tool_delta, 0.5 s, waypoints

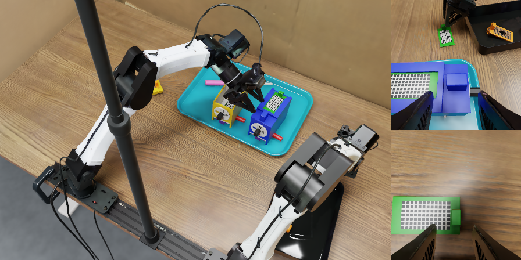R 414 1030 580, 19 88 44, 92 1 -40, 33. L 174 917 718, 67 57 -47, -57 0 -82, 45. Camera 1067, -1 83 56, 100 1 0

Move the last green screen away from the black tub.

R504501524500501500494 L500500500500500500501
